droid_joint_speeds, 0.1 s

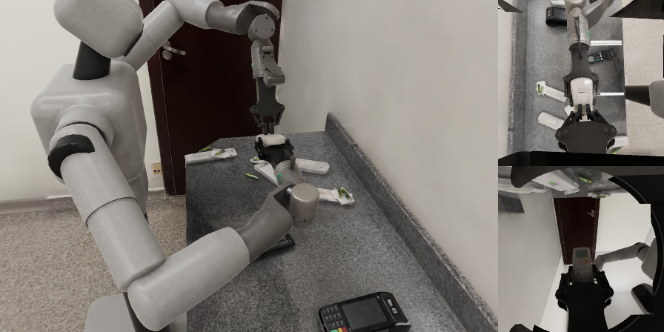R joints 41 52 -47 -92 -114 1 -62, 409 -48 206, -1 100 3, -100 -1 0, 49. L joints -125 25 110 -88 -76 48 -54, 407 -34 227, 0 -45 -90, -100 0 0, 10. Camera 190 -812 666, 17 81 -56, 98 -20 1

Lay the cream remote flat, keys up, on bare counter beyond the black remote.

[0.01, 0.01, 0.00, 0.00, -0.01, -0.01, 0.00, 0.59, -0.17, 0.12, 0.05, 0.01, 0.11, -0.02, -0.28, 0.86]
